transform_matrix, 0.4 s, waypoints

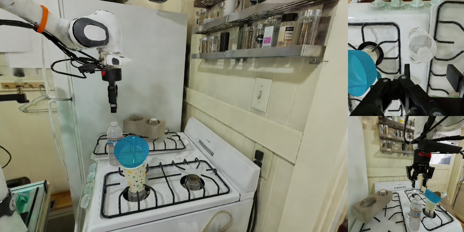R 366 192 284, 0 -2 -100, 21 98 -2, 55. Camera 254 -528 482, 46 84 -30, 88 -46 5
matrix: -0.978 0.210 -0.005 0.366 0.210 0.978 -0.017 0.192 0.001 -0.018 -1.000 0.284; gripper: 0.055

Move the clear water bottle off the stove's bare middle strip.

matrix: -0.975 0.224 -0.002 0.367 0.224 0.975 -0.001 0.196 0.002 -0.001 -1.000 0.282
